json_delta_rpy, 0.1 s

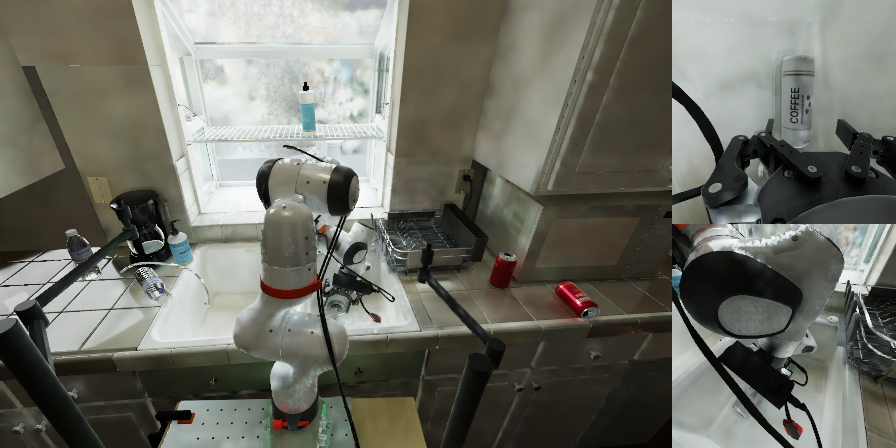R 380 -110 -95, -14 29 -95, 10 96 28, 82. Camera -478 -87 735, 88 -2 -48, -3 -100 0

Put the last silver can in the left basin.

{"arm": {"position": {"x": -1.0, "y": 4.0, "z": -11.8}, "rotation": {"roll": 0.0, "pitch": 0.0, "yaw": -0.2}}}
